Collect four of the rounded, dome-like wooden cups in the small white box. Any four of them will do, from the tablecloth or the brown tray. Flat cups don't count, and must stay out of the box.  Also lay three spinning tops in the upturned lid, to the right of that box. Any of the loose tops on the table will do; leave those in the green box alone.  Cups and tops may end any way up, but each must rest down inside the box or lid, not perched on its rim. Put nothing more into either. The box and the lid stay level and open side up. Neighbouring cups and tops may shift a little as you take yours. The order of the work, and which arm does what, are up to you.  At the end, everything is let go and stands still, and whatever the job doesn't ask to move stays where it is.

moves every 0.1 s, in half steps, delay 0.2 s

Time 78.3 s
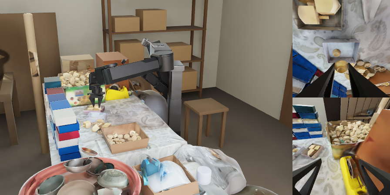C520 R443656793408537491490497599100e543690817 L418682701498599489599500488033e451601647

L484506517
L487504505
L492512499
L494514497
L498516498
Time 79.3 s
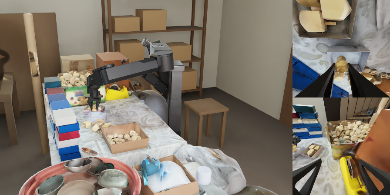C520 R443656793408537491490497599100e543690817 L414690705498599489599500488033e448604653

hold
hold
hold
L500508502504500500500
L500520502
L502532498506498499500
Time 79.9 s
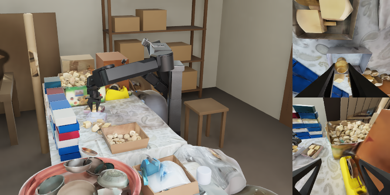C520 R443656793408537491490497599100e543690817 L414692706498599490599501488033e447606653

L502536500506498499500
L500534498
L498530500
L500522502
L500518504
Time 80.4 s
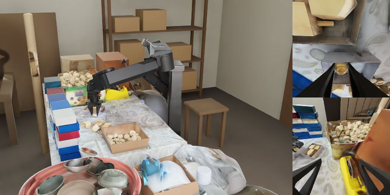C520 R443656793408537491490497599100e543690817 L414700705499600493599501489033e447610653

L500510502
hold
L500500502502500500514
L500500502502500500508
hold
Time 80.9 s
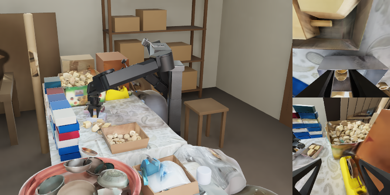C520 R443656793408537491490497599100e543690817 L414702706499600493599500489036e447612654

hold
hold
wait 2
L500476500
L500454500
L500430502
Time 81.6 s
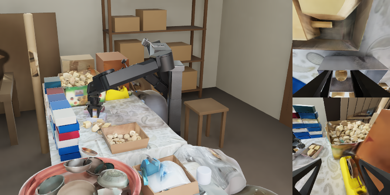C520 R443656793408537491490497599100e543690817 L414702706499600493599500489041e448611653

L496416498
L506420484502496502500e522460460
L516428475502490500500e529466453
L528448459504488500500
L531458445502490502500
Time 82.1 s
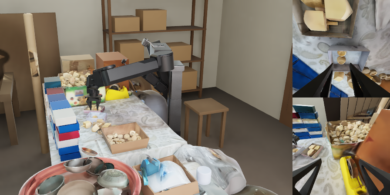C520 R443656793408537491490497599100e543690817 L415686704500600494600500494041e451604648

L540476440502488500500
L540488440504488500500
L542494440502490500500
L540494438502488500500
L540494440502490500500
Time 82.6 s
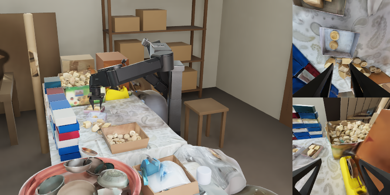C520 R443656793408537491490497599100e543690817 L423682688499600495600501505041e462601634

L540496438502490500500
L540496440502488500500
L540498438502488500500
L540498438502488500504
L542498438500488498500
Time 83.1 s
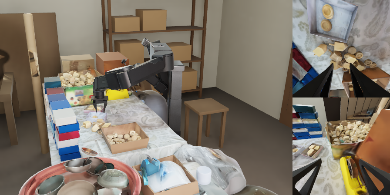C520 R443656793408537491490497599100e543690817 L431681672499600497599501517041e477599622

L542500438500488498500
L540500440502488500500
L540498438502488500500
L542498438502488500500
L540498438502488500500
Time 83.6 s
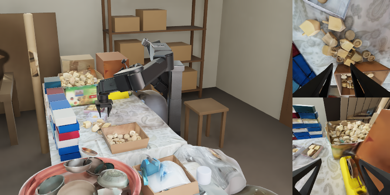C520 R443656793408537491490497599100e543690817 L439681656500600498596501529044e492598614

L540498438502488500500
L536498437500486500500
L534498435500484500500
L533498431500484500500
L533498427500484500500
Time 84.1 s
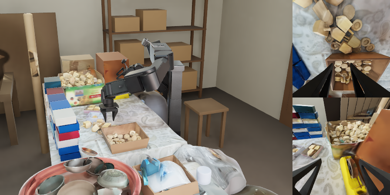C520 R443656793408537491490497599100e543690817 L448681641500600499592500538044e507597609

L533498427500484502500
L531498427500484502500
L533498427500486500500
L529498426500490502500
L517496453500492502500
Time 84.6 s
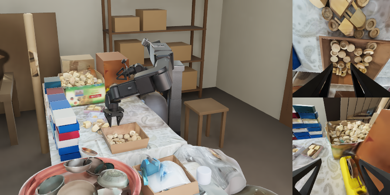C520 R443656793408537491490497599100e543690817 L457682625501600500588500548044e519596607

L514506461500494502500
L513514467
L518518462
L517514473
L513520487
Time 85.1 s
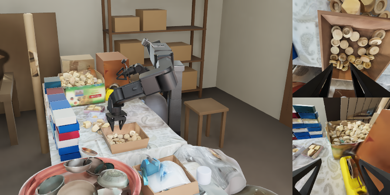C520 R443656793408537491490497599100e543690817 L460683615498600500587502549044e524596606

L507524495
L510528497
L507522495
L504518498
L502518498
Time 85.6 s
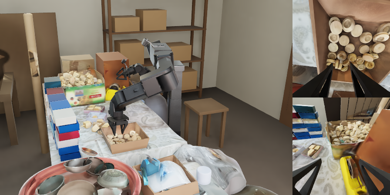C520 R443656793408537491490497599100e543690817 L463688613499600500586501550044e524596606

L502520500
L502520498
L502514500
L502508500
hold
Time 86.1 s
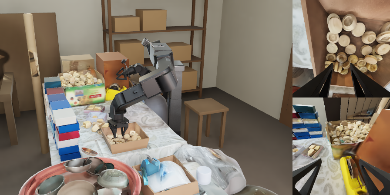C520 R443656793408537491490497599100e543690817 L463691613499600500586501551044e522597606

hold
hold
hold
hold
hold
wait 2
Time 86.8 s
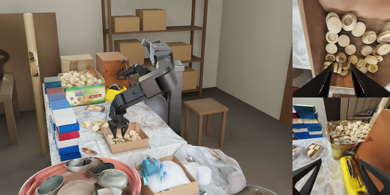C520 R443656793408537491490497599100e543690817 L463691613499600500586500551044e521597606

L498512502
L496522504
L500520504
L502516502
L500516498
L502518500
L500518502
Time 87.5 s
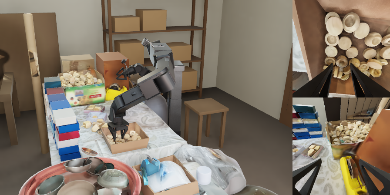C520 R443656793408537491490497599100e543690817 L462696613499600500586501551044e519598606

L500510500
L502512500
L500512500
L502514500
L502508500
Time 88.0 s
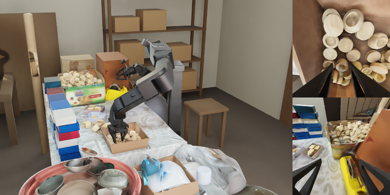C520 R443656793408537491490497599100e543690817 L462699613499600500586501551044e517599607

hold
hold
hold
L500500500500500498495
L500500500500500498495
L498500500500500500490
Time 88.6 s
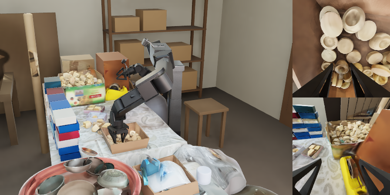C520 R443656793408537491490497599100e543690817 L462700613499600500586500551042e516599607

L500500502500500500490
L500500502500500500490
L502500502500500500490
L502500502500500500495
L502500502500500500495
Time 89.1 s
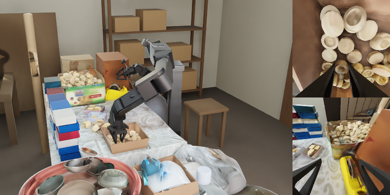C520 R443656793408537491490497599100e543690817 L462700613499600500586501551033e516599607

L502478500500500500495
L500456500502500500505
L489432507
L486420503499500506500
L482424518501508506500
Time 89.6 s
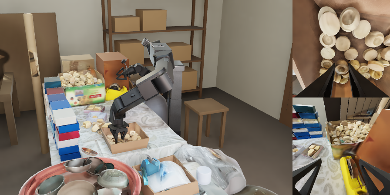C520 R443656793408537491490497599100e543690817 L463694613503600500586498551033e518598607

L477428532501514506500
L469444549501516506500
L464458561501518506500
L465476571502518502500
L456484580504520504500
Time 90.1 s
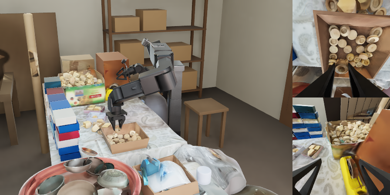C520 R443656793408537491489497599100e543690817 L460680619502600499590499544033e521596607

L456490580502520504500
L462492577502518504500
L462492577502520504500
L464494577502520502500e451516509
L464494577502518502500e449518511
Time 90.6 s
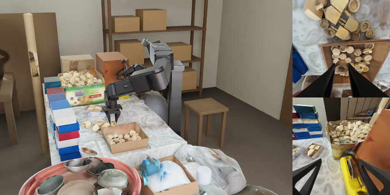C520 R443656793408537491489497599100e543690817 L452679636501600499595499530033e511596608

L468500577504518500500
L470498575502518500500
L468498575502518500500
L470498577502518500500
L468498575502516502500
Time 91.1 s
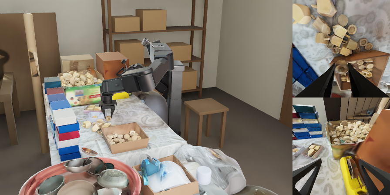C520 R443656793408537491489497599100e543690817 L443678653501600499599500516033e497599611

L468496575502518502500
L471496573502518500500
L468496575502518500500
L465496571502516502500
L463498569502514502500
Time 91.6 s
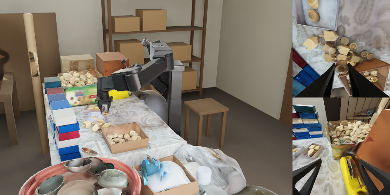C520 R443656793408537491489497599100e543690817 L436679670501600500600499502033e482600618

L461496565500512500500
L461496567500510500500
L457496564500510502500
L470494537
L473504529
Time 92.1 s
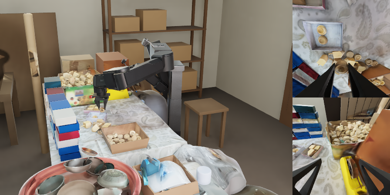C520 R443656793408537491489497599100e543690817 L429679687501600500599499489033e468602628

L475512530
L475516532
L488512523
L491518507
L492522499
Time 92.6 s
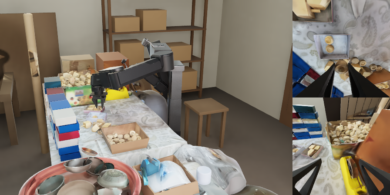C520 R443656793408537491490497599100e543690817 L425681695501600500599499488033e461604634

L494526499
L496520500
L494516503
L494514503
L494516503
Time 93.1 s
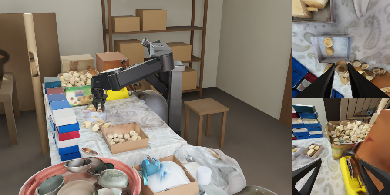C520 R443656793408537491490497599100e543690817 L425686694501600499599499489033e460606635

L492516501
L494510501
L494504501
L494500501
L494500501
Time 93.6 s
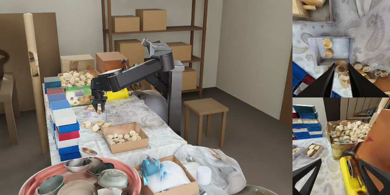C520 R443656793408537491490497599100e543690817 L425688694501600499599499489033e460608636

L494500501
L494502501
L496502502
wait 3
L498510502
L500520502
L502530504
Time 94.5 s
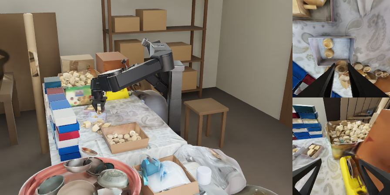C520 R443656793408537491490497599100e543690817 L424689695500600499599500489033e459609636

L502534502
L500534502
L500532500
L500526500
L500520498
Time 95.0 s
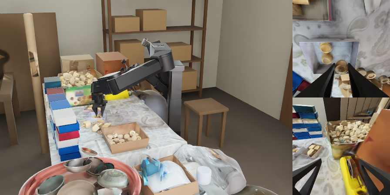C520 R443656793408537491490497599100e543690817 L424697695500600500599500489033e459613638

L500510498
L502504498
L500500500500500502514
L500500500500500502508
L504500500
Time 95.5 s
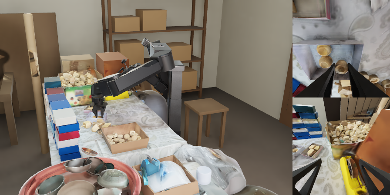C520 R443656793408537491490497599100e543690817 L423699695500600499599500489036e458615638

L506500501
L504500500
L504500500
L504500502
L504480502
L502458502
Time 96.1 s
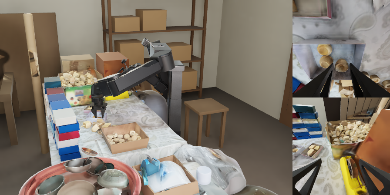C520 R443656793408537491490497599100e543690817 L423699695499600499599500489041e458614638

L498436500502494500500
L491424491500488504500
L498432480499476506500
L512440479502468502500
L528456464500466500500
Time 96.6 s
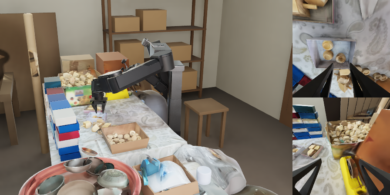C520 R443656793408537491490497599100e543690817 L424688695500600500600500499041e461609634

L530468457500466502500
L536482455502464502500
L539490454500464502500
L542494456500466500500e552482463
L546500456502466498500e552482465
